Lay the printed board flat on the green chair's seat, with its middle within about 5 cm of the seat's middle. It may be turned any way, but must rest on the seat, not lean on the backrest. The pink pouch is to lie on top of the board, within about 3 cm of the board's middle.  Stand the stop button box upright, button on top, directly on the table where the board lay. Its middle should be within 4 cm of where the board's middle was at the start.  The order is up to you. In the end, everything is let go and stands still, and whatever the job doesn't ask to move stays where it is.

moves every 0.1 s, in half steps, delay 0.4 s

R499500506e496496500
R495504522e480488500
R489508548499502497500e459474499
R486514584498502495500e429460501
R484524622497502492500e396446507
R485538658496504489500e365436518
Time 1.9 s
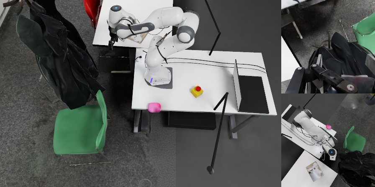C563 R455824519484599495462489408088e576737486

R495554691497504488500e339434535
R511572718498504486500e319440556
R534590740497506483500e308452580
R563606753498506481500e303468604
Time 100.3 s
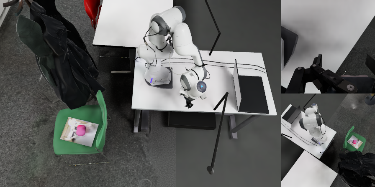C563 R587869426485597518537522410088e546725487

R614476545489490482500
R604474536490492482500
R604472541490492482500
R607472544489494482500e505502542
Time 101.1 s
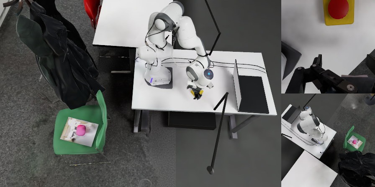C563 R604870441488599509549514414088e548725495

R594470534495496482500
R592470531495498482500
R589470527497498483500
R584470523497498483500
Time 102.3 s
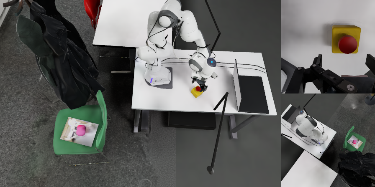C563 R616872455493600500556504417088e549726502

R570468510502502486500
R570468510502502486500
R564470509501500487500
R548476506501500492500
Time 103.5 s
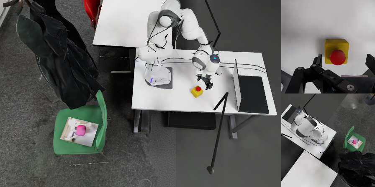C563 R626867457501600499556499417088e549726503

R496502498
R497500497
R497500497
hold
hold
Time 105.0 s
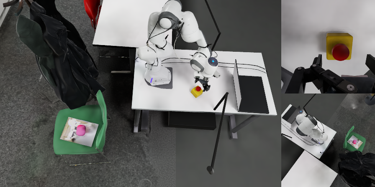C563 R621872454497600499556501417088e550726498

R522538519507500490500
R526532521507500490500
R528526520504500491500
R527522517501500492500
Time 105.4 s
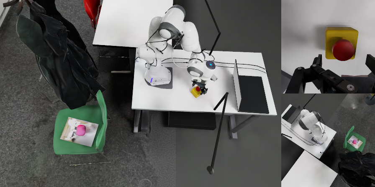C563 R618880452496600497557500418088e551727482

R525522518501500492500
R523520517501500492500
R522522514501500492500
R522520514501498492500
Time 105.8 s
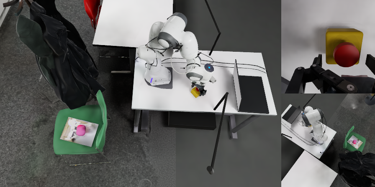C563 R618885452496600500556502417088e551729470

R521514516501498492500
R523508517501498492500
R521502516501498492500
R521500516500498491500
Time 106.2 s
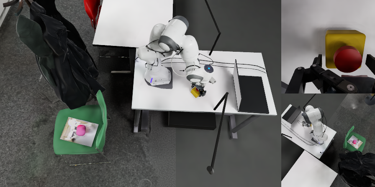C563 R618888453496600500556502417088e553731466

R519500515499500493500
R519500515499500493500
R514500513
R509500509
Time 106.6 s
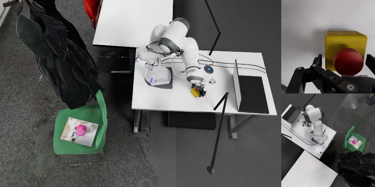C563 R618889453497600501556502417088e554732464

R503500503
hold
hold
hold
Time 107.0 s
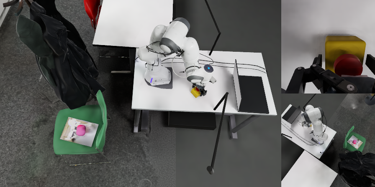C563 R621889454499600500556500417088e554732464

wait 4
R497500501500500500460
R498500499500500500460
R498500499500500500460
R498500499500500500460
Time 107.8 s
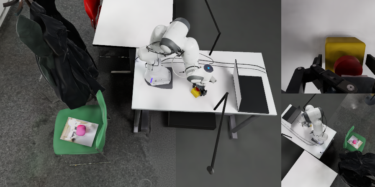C563 R621889455500600500556500417088e555732464

R498500499500500500460
R498500499500500500460
R498500499500500500460
hold
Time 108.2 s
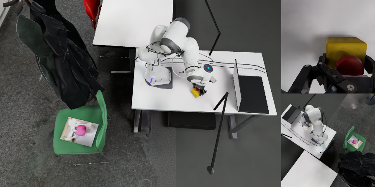C563 R621889455500600500556500417071e555732464

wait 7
R497452497
R495404496
R474392475500502500490e479450754
R440392449495502506490e481456779
R409402434493504510490e483468778
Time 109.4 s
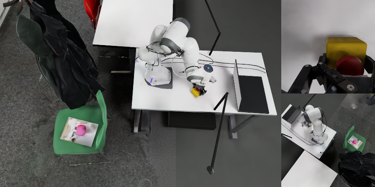C563 R621889455500600501556501417071e554732465

R413422445491502509490e488482739
R409438439492502507490e488494686
R414456439495504506490
R413472441499504506490
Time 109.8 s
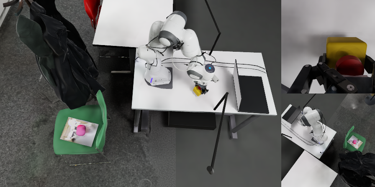C563 R622881454502600506552504415071e551728476

R434484457505504504490
R437488456507506503490
R438490457510506502490
R432490452510508502490
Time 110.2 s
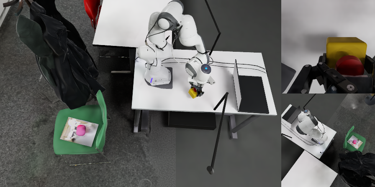C563 R610874444500600502548502412071e550726498

R443490461510504502490
R439490459510504502490
R435490459509504504490
R427492453509506504490
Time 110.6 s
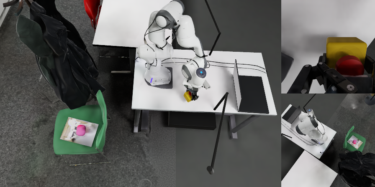C563 R600873436498600503542503409071e549726499

R440492464509504504490
R435492468510504502490
R430494470510506502490
R420494468510508502490
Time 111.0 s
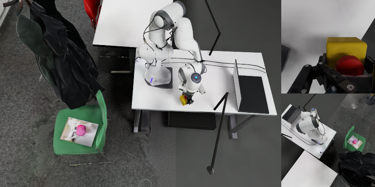C563 R591873429498600505536505407071e549725497

R434494477510504502490
R429494481511504500490
R425494486511506500490
R414496485509508500490e505502498
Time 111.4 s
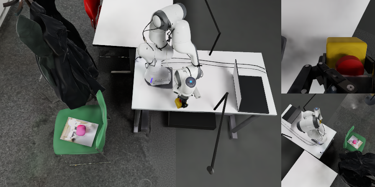C563 R580873422497600506530506405071e548725495

R430494490508506501490e508502501
R426494495508506501490
R421492499506506501490
R411490502506508501490
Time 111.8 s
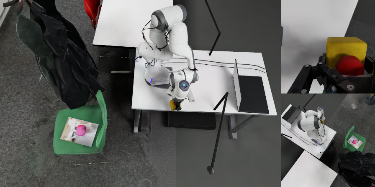C563 R569873418497600507523508403071e547725493

R422488502504506500490
R419486505504506500490
R414486509504506500490
R406486514502508501490
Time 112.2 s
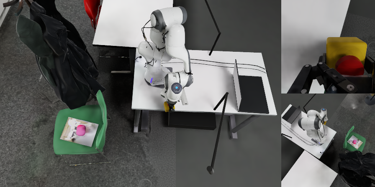C563 R558874416498600509515509402071e547725491

R421486515
R419486518502506501490
R416486521500506500490
R405488525500508500490
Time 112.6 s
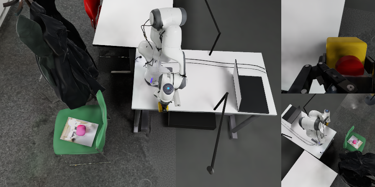C563 R546874416499600510508510401071e546725491

R420488521
R419488525500506500490e521504521
R418488526498508499490e521504521
R409488531498510499490
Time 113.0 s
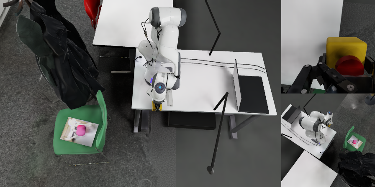C563 R535874418500600510501510400071e545725492

R428488527496506498490
R427488530496508498490
R425488534496508498490
R414490540496510498490
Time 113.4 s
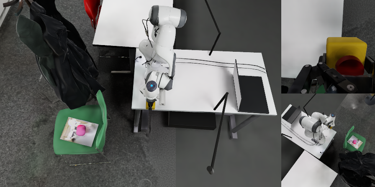C563 R522874421500600510494510401071e545725493

R428490533496508498490
R427490539496508498490
R426490543497510501490
R417490552497510501490
